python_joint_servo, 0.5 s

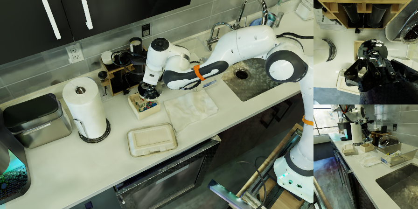R joints -7 39 29 -89 -34 132 -129, 723 197 168, 23 -5 -97, -26 -97 -1, 42. Camera 106 758 1164, 42 -41 -81, -70 -72 0
arm.servo_j([-0.121, 0.682, 0.515, -1.553, -0.595, 2.302, -2.254])
arm.gripper.move(0.042)

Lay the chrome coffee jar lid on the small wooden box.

arm.servo_j([-0.013, 0.933, 0.521, -1.167, -0.524, 2.036, -2.341])
arm.gripper.move(0.002)
